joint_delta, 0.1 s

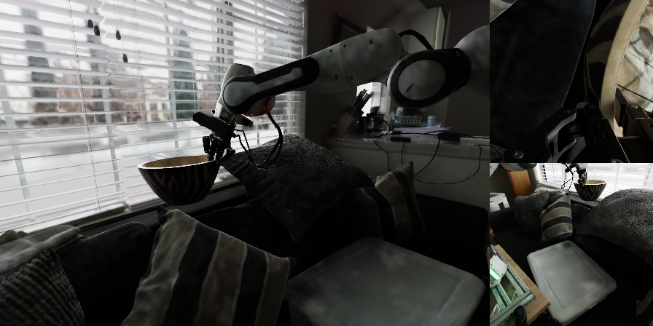R joints 13 57 -4 -47 7 126 85, 865 175 552, 36 11 -93, 90 21 37, 20. Camera 212 701 732, 67 -71 -21, -73 -68 -3

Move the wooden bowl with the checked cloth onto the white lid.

R506438495439495493499480
